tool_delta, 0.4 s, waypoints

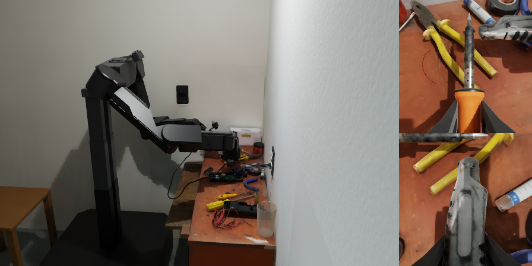R 154 747 1652, 12 84 53, 96 4 -28, 36. L 87 738 1786, 70 66 -27, -36 -1 -93, 22. Camera 802, 0 34 94, 100 0 0

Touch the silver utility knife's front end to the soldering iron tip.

R513513484496501497464 L498501499499500500478
